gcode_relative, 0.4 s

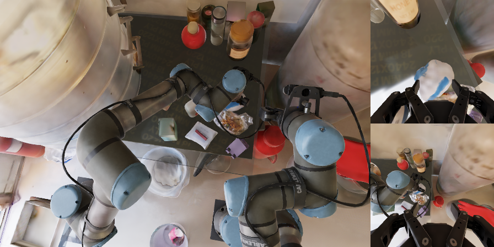R 377 -376 930, 47 -2 -88, 0 -100 3, 88. L 520 -245 577, 16 -7 -98, -40 -92 0, 87. Camera 139 -179 1681, 21 11 -97, 15 -99 -8

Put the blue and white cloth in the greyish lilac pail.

T2 G91 G1 X3.3 Y-1.4 Z-21.6 A0.0 B0.0 C0.0 S87.6
